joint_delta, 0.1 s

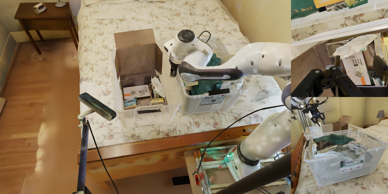R joints 36 -6 6 -125 -16 132 -23, 449 354 276, 32 0 -95, -92 25 -31, 54. Camera -293 587 1103, 57 -6 -82, -10 -99 0

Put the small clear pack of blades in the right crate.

R505589503603539475535500
